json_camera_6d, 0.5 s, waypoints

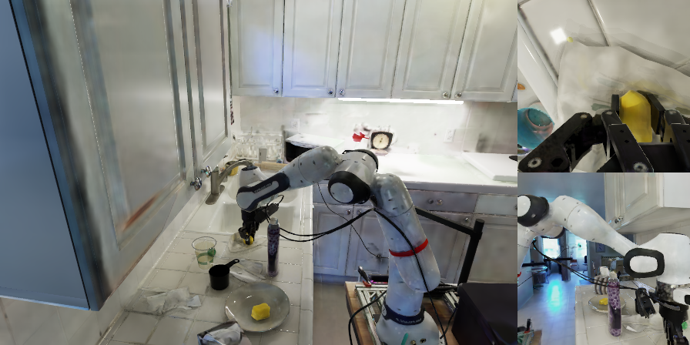R -40 302 1422, 0 93 37, -56 31 -77, 26. Camera 820, 0 -93 -37
{"arm": {"position": [-0.040, 0.302, 1.422], "rotation": [0.828, 0.207, -0.520, -0.560, 0.310, -0.768], "gripper": 0.026}}

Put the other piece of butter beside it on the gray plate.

{"arm": {"position": [-0.037, 0.247, 1.398], "rotation": [0.830, 0.199, -0.522, -0.558, 0.307, -0.770], "gripper": 0.025}}
